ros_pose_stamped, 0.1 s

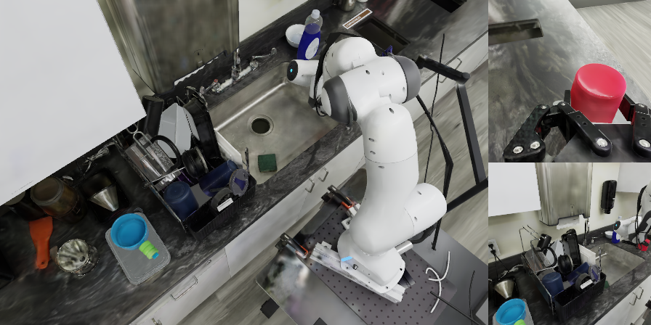R 426 -494 249, -34 -77 -54, -92 40 0, 66. Camera 69 466 1367, 32 -32 -89, -70 -71 0
pose: {position: {x: 0.4264, y: -0.4936, z: 0.2487}, orientation: {x: 0.478, y: -0.734, z: 0.265, w: 0.402}}
gripper: {position: 0.0662}

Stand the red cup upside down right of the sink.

pose: {position: {x: 0.4316, y: -0.5128, z: 0.2310}, orientation: {x: 0.459, y: -0.717, z: 0.282, w: 0.442}}
gripper: {position: 0.0262}
